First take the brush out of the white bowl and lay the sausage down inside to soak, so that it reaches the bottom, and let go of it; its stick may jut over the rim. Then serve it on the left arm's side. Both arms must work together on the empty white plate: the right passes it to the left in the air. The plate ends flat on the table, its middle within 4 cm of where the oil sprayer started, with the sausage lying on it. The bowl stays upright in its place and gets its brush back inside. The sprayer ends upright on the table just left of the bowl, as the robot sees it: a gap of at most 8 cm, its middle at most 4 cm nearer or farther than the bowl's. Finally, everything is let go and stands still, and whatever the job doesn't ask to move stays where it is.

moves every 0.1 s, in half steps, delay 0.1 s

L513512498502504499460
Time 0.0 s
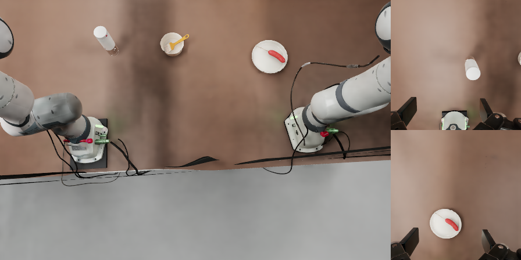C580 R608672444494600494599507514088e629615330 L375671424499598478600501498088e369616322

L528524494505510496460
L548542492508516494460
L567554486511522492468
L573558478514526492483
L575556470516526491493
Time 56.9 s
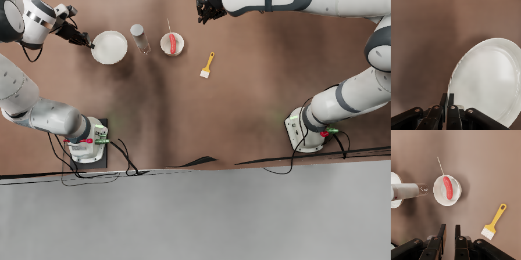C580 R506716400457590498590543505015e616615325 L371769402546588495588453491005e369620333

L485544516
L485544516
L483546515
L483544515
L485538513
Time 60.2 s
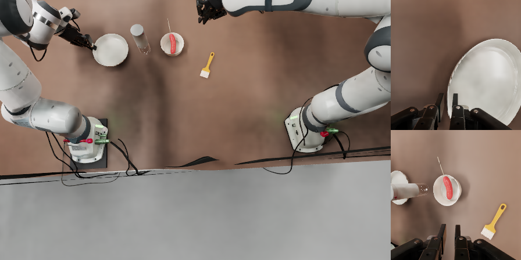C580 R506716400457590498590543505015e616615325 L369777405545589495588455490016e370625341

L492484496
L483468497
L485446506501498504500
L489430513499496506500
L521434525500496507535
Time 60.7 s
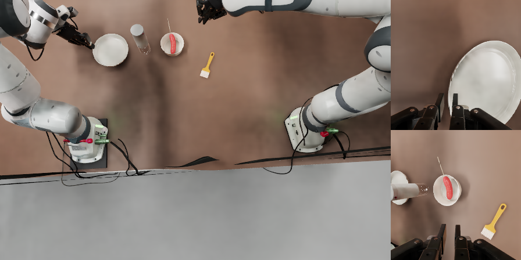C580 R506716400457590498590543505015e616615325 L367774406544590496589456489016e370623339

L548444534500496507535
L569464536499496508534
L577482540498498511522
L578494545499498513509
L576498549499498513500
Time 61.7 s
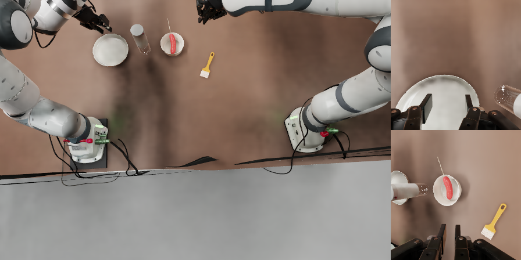C580 R506716400457590498590543505015e616615325 L392760420537593502593463494050e376620331

L573516568499496516500
L574520570499498516500
L576524570499498516500
L579524566498496514500
L582524564498496514500
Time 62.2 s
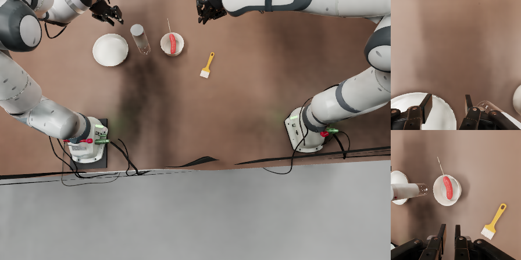C580 R506716400457590498590543505015e616615325 L407757428532595504595468496050e381621333

L584524557501496514500
L587524555501496514500
L590522548501496514500
L591522543501496514500
R505516494499502496531 L592522537501496514500
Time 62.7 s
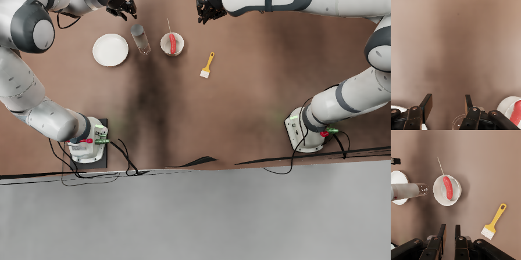C580 R506716400457590498590543505015e616615325 L423756434527596506596473498050e387624335

R509532488498506491531 L592522534501496514500
R514552482498510487530 L592522531501496514500
R515568477500512483518 L593522529501496514500
R512576476500514480506 L593522529502496513500
R509582478501514482500 L592522527501496514500
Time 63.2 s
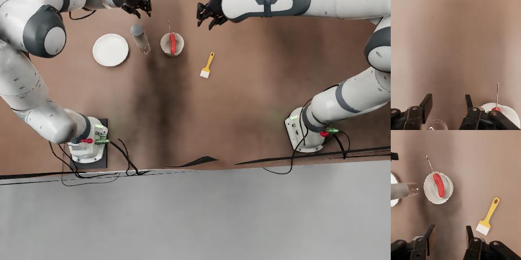C580 R509721397463593497593537498046e616615325 L440754435522597508598478500050e394626335

R506584481501514482500 L591522523502496516500
R504588485503514483500 L590524518502496516500
R502590486500514483500 L587524503500494517500
R499592486501514484500 L583524491500494517500
R499592486499512486500 L569524472500494520500
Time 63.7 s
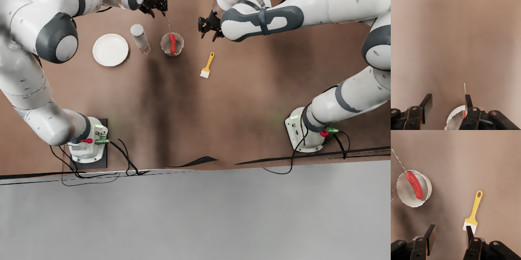C580 R513734391476597500596524487046e614616327 L458752434517598511598483503050e401628335

R498592484499512486500 L559522459500494520500
R498592484498512484500 L541522445501496519500
R497592485500512483500 L527522435501496519500
R497592485500512483500 L512524425500496517500
R492588486499512486500 L502522422502494516500
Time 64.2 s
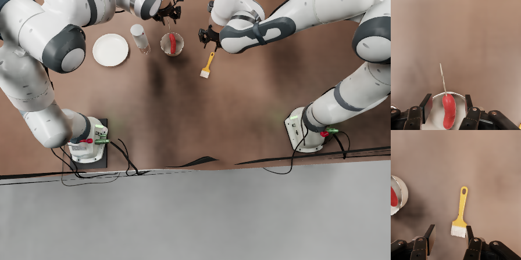C580 R517748387487599501596512476046e610619333 L470753423509599512599490505050e406629330

R488570491499508488500 L494514438501496512500
R486562498498506491500 L492516449503496510500
R484554502500504493500 L490518460503496510500
R484550505500502493500 L490522465504496509500
R484548502500502493500 L493522470504498509500
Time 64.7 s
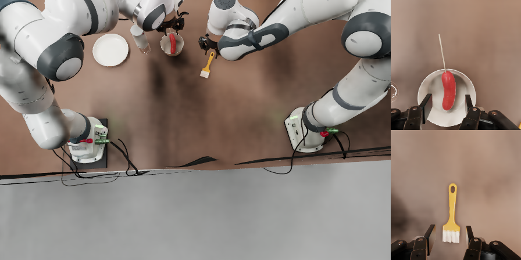C580 R519757384494600500595505468046e606622337 L471755411504599512600495508050e407627325

R482542503501500494500 L495520479503498508500
R482538503501498494500 L493520488503498508500
R482536503501498494500 L492520496503498508500
R484536505501498494500 L493524500503498508500
R484538505501498494500 L494526502506498508500
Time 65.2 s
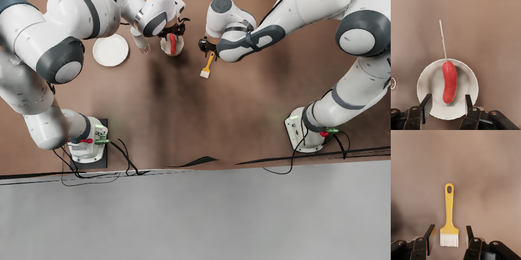C580 R519761384497600500594503465046e604623339 L472758407502599512600497509050e407626323

R484540505501498494500 L495530504506498508500
R484536505501498494500 L496530505506500508500
R481532504 L496526508503500508500
R481526504 L495524511503500508500
R482524506 L495522514505500506500
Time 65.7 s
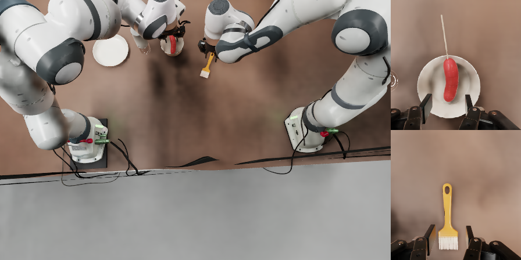C580 R519764383499600499593501463046e602625341 L471759405501599513599498510050e408626323

R484522505 L497522512505500506500
R485522506 L497522512505500506500
R485522503 L499520513504500505500
R488516501 L503518510
R494510502 L504512509
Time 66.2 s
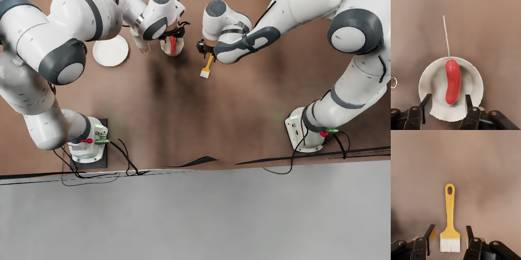C580 R517766384500600500594500465046e601626342 L470761406499599514600499510050e409627323

L504504509
R501496502 L506496508
R503492500 L505494506
R503494498 L502494503
R503494498
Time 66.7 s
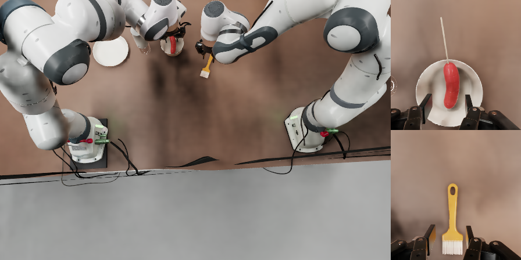C580 R516767384500600499594500465046e600628344 L471762407499599515600500510050e410628324

R503494498 L498500497
R503494498 L496500495
R503494498 L496500495
R503494498 L496500495
R503494498 L496500495
R505494496
R505496496
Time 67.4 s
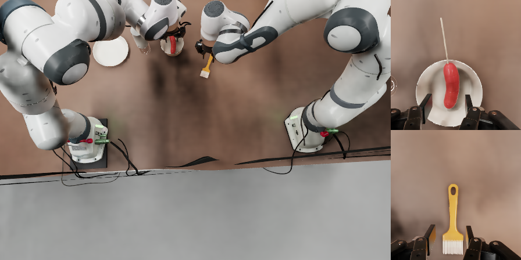C580 R516767385500600500594500465046e600627343 L471762407499599515600500510050e410628324

R506498495
R506500495
R505502496
R503502498
hold
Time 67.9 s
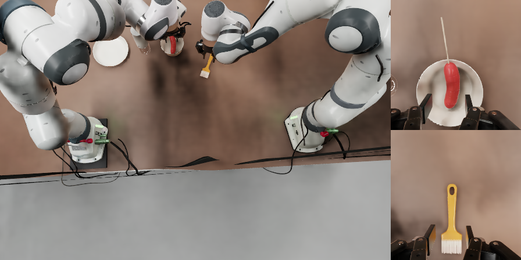C580 R517767384500600500594500465046e600627343 L471762407498599515600500510050e410628324

hold
hold
hold
L501516502500502500492
L502534506500504500492
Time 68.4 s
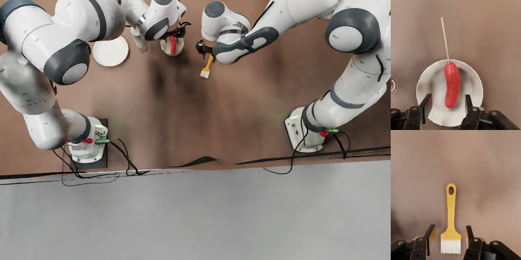C580 R517767384501600500594499465046e600627343 L471762407498599515600500510050e410628324

L503554508500506500492
L505570514500508500500
L507574517502508499500
L510570520500508497500
L513558521502506496500
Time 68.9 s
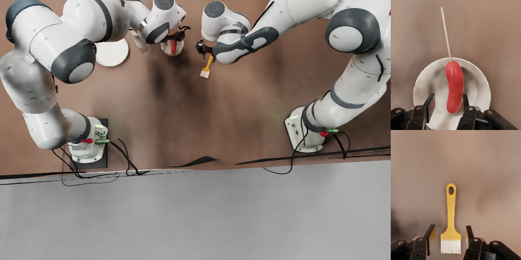C580 R517767384501600500594499465046e600627343 L469769407497599514600502509042e413631326

L515548521502506496500
L516532518501504494500
L515522514501504494500
R497516500500500500484 L514514512501504494500
R497532500500500500484 L513512511501504494500
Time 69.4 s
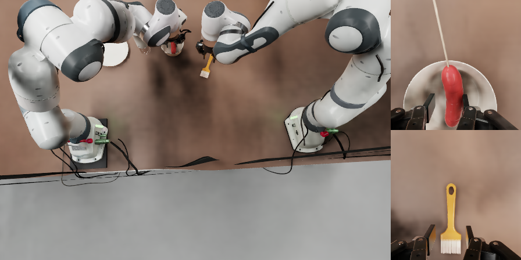C580 R517767384501600500594499465046e600627343 L470775408496599515600503508042e416635329

R499546498500500500485 L514510509501504494500
R497560500 L513510511501504494500
R496564501 L512512509
R494564502 L508510507
R491556502 L505508504499500498460
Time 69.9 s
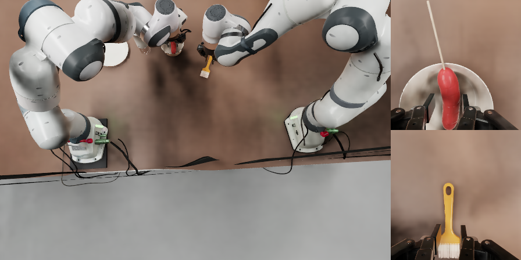C580 R518771383500600500593500465031e599628344 L471776409498599515600501506042e416635329

R490546503 L503502500499500498460
R489538505 L502498499500500500460
R489532505 L500496497500500500474
R489530508 L499496498500500500475
R489530508 L499496498500500500476
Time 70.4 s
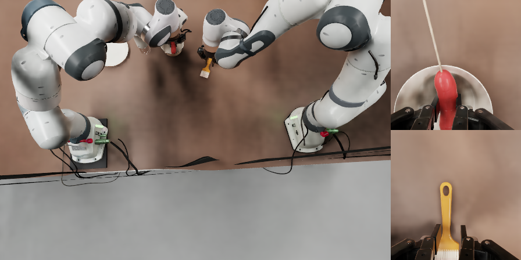C580 R518776383500600499593500464031e597630347 L471777410499599515600500506025e417636330

R488530507 L499478498500500500476
R488530507 L499460498
R488530507 L498432497
R488530507 L494408495
R488528507 L484398505497500502490
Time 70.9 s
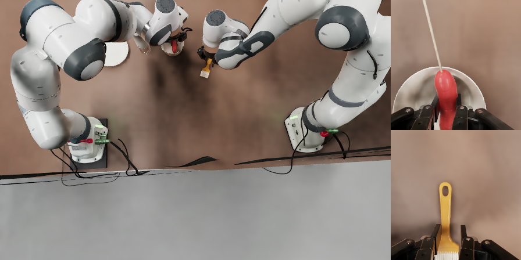C580 R518777383500600499593500464031e597631347 L473774411500599515600499506024e416635330

R489528508 L476396518494500505490
R489526508 L464416542494500505490
R489526508 L459440562494500505490
R488524507 L455464578494500505490
R488524507 L459482582492500506490
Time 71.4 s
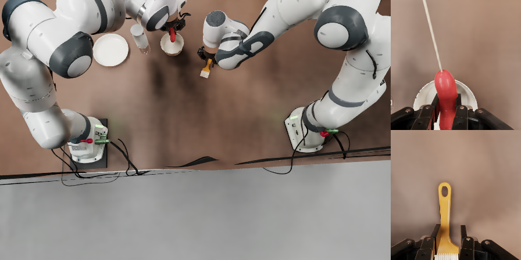C580 R518778383500600499593500464031e596632347 L471759418501599513600498506024e410631329

R486522508502498499470 L463496582491500504490
R486522508502498499470 L468506581490500503490
R488522507500498500471 L458512575490500503490
R489516505500498500486 L447512566490500503490
R497510502 L432510550490500503490
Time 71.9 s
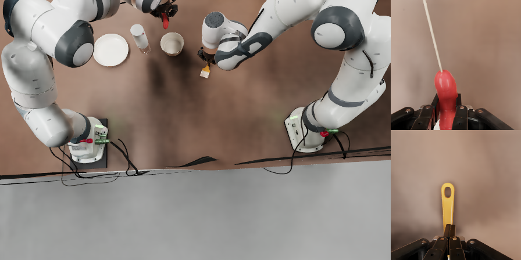C580 R517779383500600500594500465001e595633348 L462757433500600510600499506024e408634337

R498506501 L422504532490500503490
R498490501 L414502511490500503490
R498474501 L410498496488500501490
R490456507503498498500 L410498482490500500490
R485440511506498495500 L405496468490500500490
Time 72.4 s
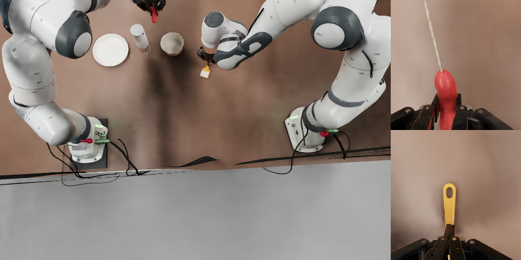C580 R516779384499600501594501465001e595633348 L447759442499600506600500506024e404635342

R477428517510498493500 L402492458490500500490
R473422520514500492500 L402484455492500499490
R466426528517500490500 L401482453490500497490
R462434533517500490500 L400480452490498497490
R458442538517500490500 L401482446492498499490
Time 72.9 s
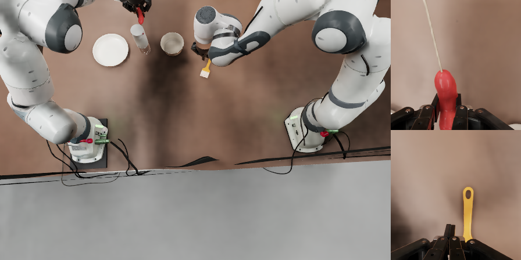C580 R509770388501600507594501466001e594631345 L430761440499600501600501506024e398633343

R455450543516500491500 L403484439492498499490
R449458545516502491500 L409484430493500498490
R446466547513502491500 L412484423493500498490
R442474545513502491500 L416484416493500498490
R438476548513500491500 L420484408494500499490
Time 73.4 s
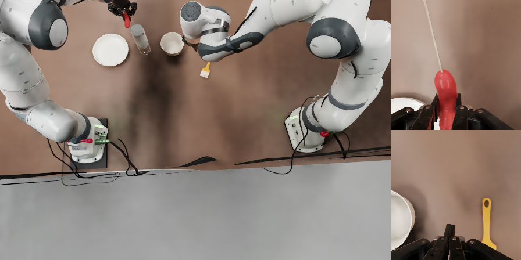C580 R500760395505598518594502466001e590633343 L414761434500600496600501506024e391628340

R437478549513500491500 L428484402494500499490
R437476549513500491500 L433484395
R437474549513502491500 L438484392497502500490
R437474549514502492500 L440486388496502501490
R434478549516502491500 L440488388
